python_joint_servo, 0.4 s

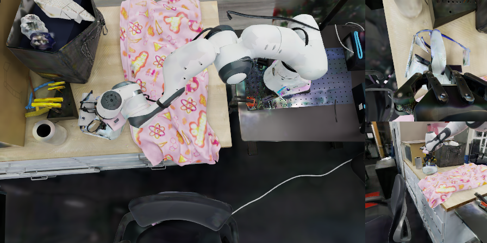R joints 5 63 11 -60 -25 137 -147, 839 141 312, 33 -9 -94, -17 -98 3, 38. Camera 503 486 1621, -2 -22 -97, -100 7 0
arm.servo_j([0.082, 1.093, 0.197, -1.043, -0.443, 2.396, -2.566])
arm.gripper.move(0.038)

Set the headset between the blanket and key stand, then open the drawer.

arm.servo_j([0.095, 1.136, 0.212, -0.990, -0.428, 2.385, -2.566])
arm.gripper.move(0.000)
